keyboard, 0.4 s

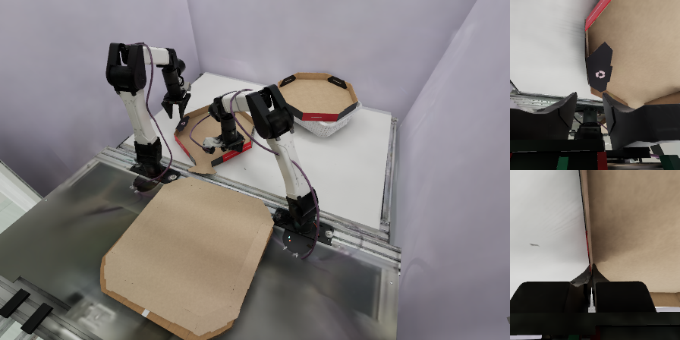R -68 716 754, 2 100 -2, -60 2 80, 1. L -349 649 906, -1 100 -4, 99 0 -14, 47. Camera 735, 0 74 67, 100 0 0

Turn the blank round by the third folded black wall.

R> x1 L> r1 x1
